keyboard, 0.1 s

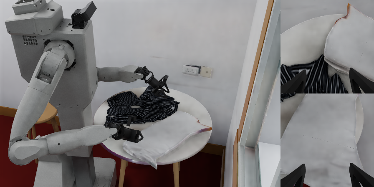R -17 1161 1274, 58 65 49, 77 -24 -59, 63. L 175 1154 1678, 74 63 -23, -32 4 -95, 63. Camera 1336, 0 56 83, 100 0 0

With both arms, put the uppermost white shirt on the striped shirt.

R> a4 f1 w4 k1 q3 j1 x1 L> d5 s2 j1
